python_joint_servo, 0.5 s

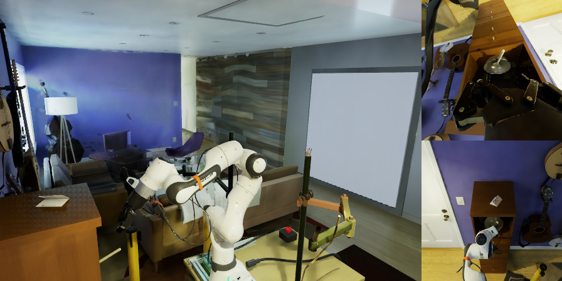R joints 1 -41 -5 -150 -11 148 14, 482 -41 462, 62 -8 -78, 16 99 3, 87. Camera 604 1044 1071, -44 -87 -23, -89 46 0
arm.servo_j([0.023, -0.712, -0.093, -2.616, -0.185, 2.581, 0.238])
arm.gripper.move(0.087)

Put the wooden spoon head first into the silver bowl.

finish()
